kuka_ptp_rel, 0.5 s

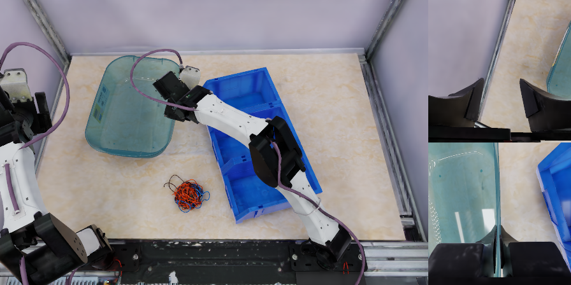R joints 48 137 122 -36 20 53, 427 125 94, 64 22 -74, -9 -93 -35, 4. L joints 31 68 63 -30 5 17, 307 478 239, 75 34 -57, 27 -94 -20, 68. Camera -163 -28 950, 49 3 -87, 0 -100 -3

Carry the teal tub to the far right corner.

R: PTP_REL {A1 -4.13, A2 -16.24, A3 -10.16, A4 -8.72, A5 5.97, A6 7.95}
R: GRIP(0.0)
L: GRIP(68.0)
